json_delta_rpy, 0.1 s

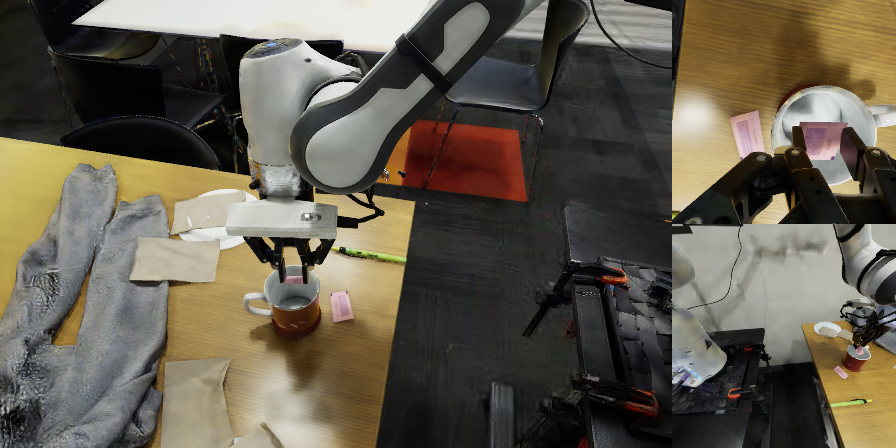R 639 31 133, -6 17 -98, 98 20 -2, 32. Camera 471 423 683, 17 -67 -72, -97 -25 0

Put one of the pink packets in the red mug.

{"arm": {"position": {"x": 0.2, "y": -0.2, "z": -7.2}, "grip": 0.00}}
